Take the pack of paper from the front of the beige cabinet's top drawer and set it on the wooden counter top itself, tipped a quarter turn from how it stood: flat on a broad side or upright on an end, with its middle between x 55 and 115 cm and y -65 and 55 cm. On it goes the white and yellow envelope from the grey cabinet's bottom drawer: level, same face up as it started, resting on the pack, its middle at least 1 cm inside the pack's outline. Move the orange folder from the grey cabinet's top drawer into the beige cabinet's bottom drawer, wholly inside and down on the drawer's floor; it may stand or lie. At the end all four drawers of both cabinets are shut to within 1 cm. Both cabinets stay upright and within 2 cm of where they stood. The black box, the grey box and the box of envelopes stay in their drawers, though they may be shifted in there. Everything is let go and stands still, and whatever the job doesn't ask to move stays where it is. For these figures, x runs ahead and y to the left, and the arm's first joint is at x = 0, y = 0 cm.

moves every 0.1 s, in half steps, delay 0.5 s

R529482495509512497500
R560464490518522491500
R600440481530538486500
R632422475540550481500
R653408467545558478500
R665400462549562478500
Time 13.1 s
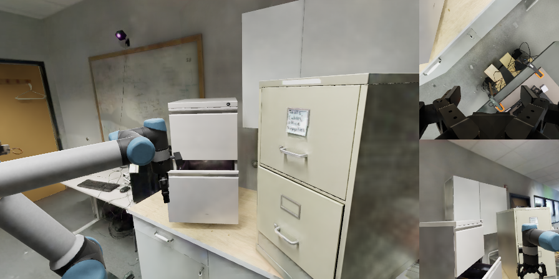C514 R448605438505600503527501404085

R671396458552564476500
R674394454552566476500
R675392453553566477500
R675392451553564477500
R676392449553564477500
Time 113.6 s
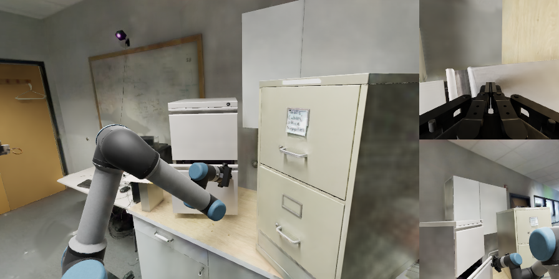C514 R517617515551543574476590465002

R498500525
R500500515
R499500510
R498500506
R497500503
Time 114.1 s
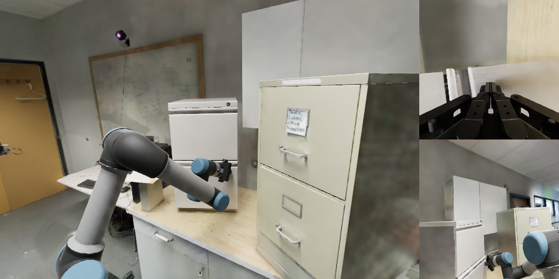C514 R518617528552543574476591465002

hold
hold
hold
hold
R495486475
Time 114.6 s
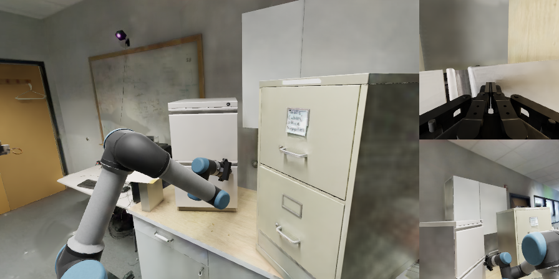C514 R518617530552542574476591465002

R493474450
R490458419499500502540
R490446394499500502540
R490444388500500500540
R491446390500500500540
R493460416500500500540
R495474442500500500540
R496484465500500500540
R498492479500500500540
R500496487500500500535
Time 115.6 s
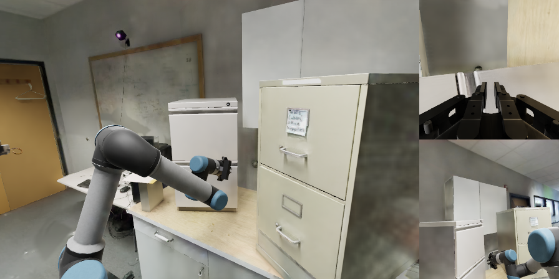C514 R517611519551543575476590465020

R499498491500500500522
R500498494500500500509
R499500496
hold
hold
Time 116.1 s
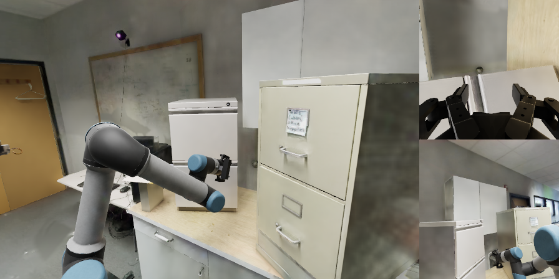C514 R516607511551542575476591465076

hold
hold
hold
hold
hold
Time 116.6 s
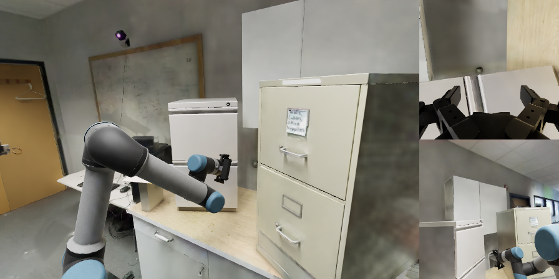C514 R516607510551542575476591465085

hold
hold
hold
hold
hold
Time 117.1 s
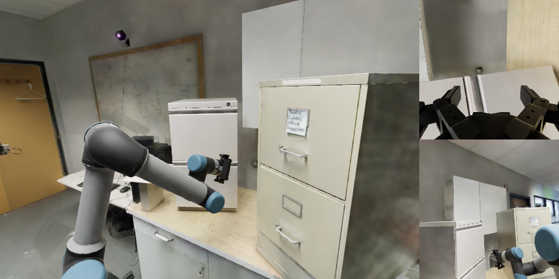C514 R516607510551543575476591465085

hold
hold
hold
hold
hold
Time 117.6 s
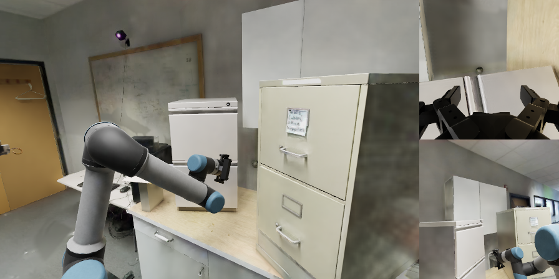C514 R516607510551542575476591465085

done
